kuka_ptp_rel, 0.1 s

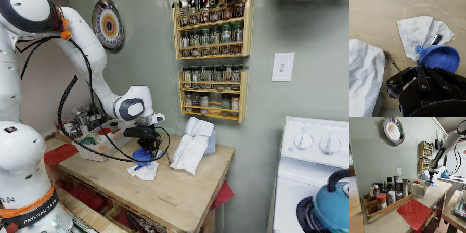R joints 2 10 -11 -147 0 157 -22, 446 -81 51, 1 -3 -100, -19 98 -3, 4. Camera -91 -590 519, 78 51 -35, 52 -85 -8

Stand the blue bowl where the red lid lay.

PTP_REL {A1 -0.01, A2 0.09, A3 0.03, A4 0.04, A5 0.04, A6 0.06, A7 -0.01}
GRIP(0.3)
